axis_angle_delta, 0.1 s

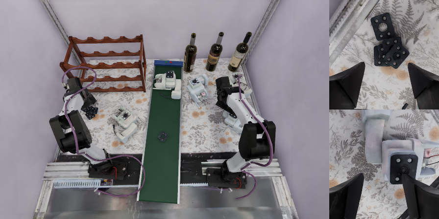R 336 -322 125, 34 -51 -79, -64 -74 20, 65. L 318 489 88, 37 41 -84, 72 -69 -2, 74. Camera -166 -5 987, 48 4 -88, 7 -100 0

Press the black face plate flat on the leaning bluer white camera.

right position: -0.4 0.0 0.5; rotation: -0.88 -0.43 -0.22 0.8; gripper: 6.6
left position: 0.4 0.1 0.4; rotation: -0.32 -0.67 -0.67 1.5; gripper: 7.5
